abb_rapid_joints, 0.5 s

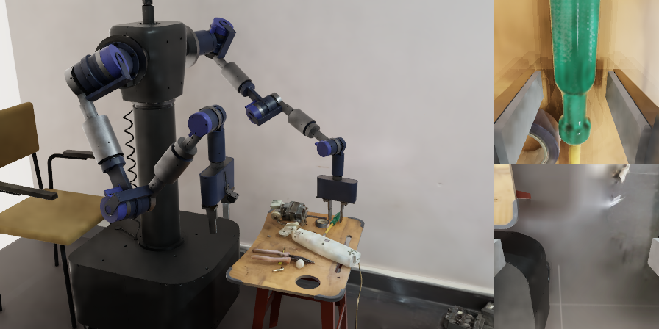R joints 119 -68 -67 -106 14 139 -4, 420 -473 287, 2 1 -100, 2 -100 -1, 89. L joints 31 99 -61 -13 -23 69 -114, 630 211 22, 2 -1 -100, 99 -11 2, 38. Camera 947 -1673 937, -33 88 -34, 94 35 0
T_ROB_R: MoveAbsJ [118.7,-68.4,-67.2,-105.6,14.1,139.4,-4.4], vmax, fine, tool0;
T_ROB_R: g_MoveTo 89.5;
T_ROB_L: MoveAbsJ [30.9,98.8,-60.9,-12.6,-23.4,68.7,-114.3], vmax, fine, tool0;
T_ROB_L: g_MoveTo 37.8;

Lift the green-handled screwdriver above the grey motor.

T_ROB_R: MoveAbsJ [118.3,-68.4,-67.0,-105.6,14.2,139.1,-4.5], vmax, fine, tool0;
T_ROB_L: MoveAbsJ [28.7,100.5,-63.7,-7.1,-21.3,66.5,-113.2], vmax, fine, tool0;
T_ROB_L: g_MoveTo 10.3;
